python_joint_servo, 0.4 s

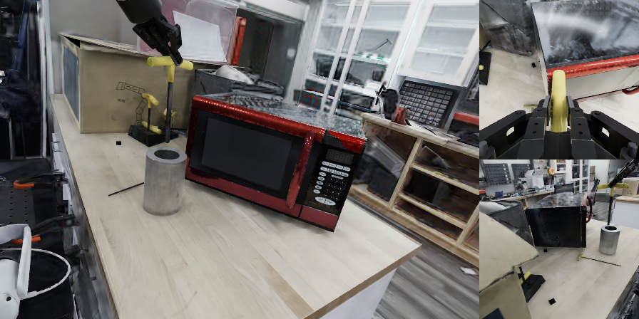R joints -198 -103 125 -151 -67 -31, 537 66 387, 67 19 -72, 33 -94 7, 19. Camera 255 -587 439, 60 71 -37, 80 -57 19
arm.servo_j([-3.456, -1.792, 2.177, -2.632, -1.176, -0.542])
arm.gripper.move(0.019)

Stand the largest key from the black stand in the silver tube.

arm.servo_j([-3.499, -1.823, 2.214, -2.670, -1.192, -0.503])
arm.gripper.move(0.000)
